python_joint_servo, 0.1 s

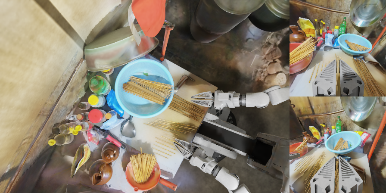R joints -115 -38 0 -155 42 -37 -22, 415 -112 163, 83 32 -46, 31 -95 -9, 12. L joints 121 23 5 -152 -29 33 20, 403 146 134, 87 -17 -47, -11 -98 16, 12. Camera 640 61 1379, 3 -6 -100, -92 -40 0
right.servo_j([-2.009, -0.664, 0.004, -2.704, 0.733, -0.638, -0.387])
right.gripper.move(0.012)
left.servo_j([2.106, 0.396, 0.086, -2.654, -0.501, 0.570, 0.353])
left.gripper.move(0.012)

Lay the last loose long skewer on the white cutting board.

left.servo_j([2.205, 0.461, -0.218, -2.797, -0.648, 0.682, 0.180])
left.gripper.move(0.014)
